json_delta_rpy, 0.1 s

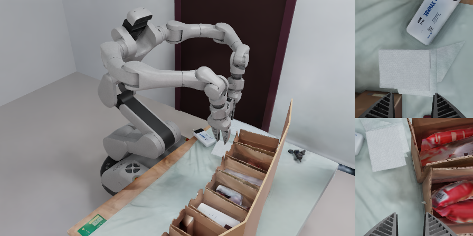R 574 -62 247, 0 26 -97, 100 4 1, 32. L 480 177 197, 6 -17 -98, -25 95 -18, 47. Base. Camera 1117 -1068 1144, -52 64 -57, 78 63 0

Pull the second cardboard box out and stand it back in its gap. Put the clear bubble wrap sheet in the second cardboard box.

{"right": {"position": {"x": 6.8, "y": 8.7, "z": -15.3}, "rotation": {"roll": -0.3, "pitch": 0.5, "yaw": 0.3}}, "left": {"position": {"x": 2.9, "y": -0.4, "z": -17.3}, "rotation": {"roll": 0.0, "pitch": -0.5, "yaw": 0.0}}}
